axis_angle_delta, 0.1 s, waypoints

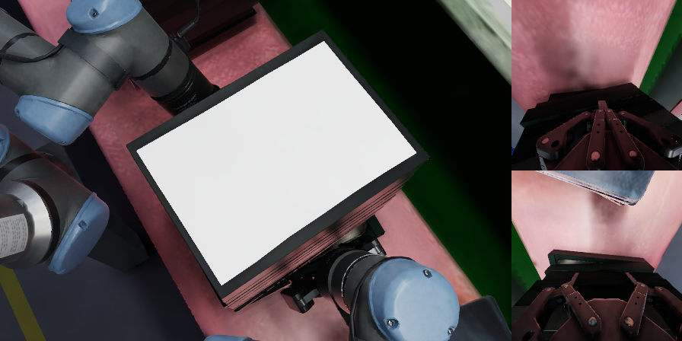R 347 -55 100, -1 28 -96, -100 -3 0, 87. L 339 198 112, 29 -37 -88, 95 3 30, 0. Camera 219 -84 831, 17 28 -95, 85 -53 0

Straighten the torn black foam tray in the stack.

right position: -0.1 0.2 -0.7; rotation: -0.38 0.77 -0.51 0.2; gripper: 8.8
left position: -0.1 -0.2 -0.4; rotation: -0.29 0.96 0.02 0.3; gripper: 0.0
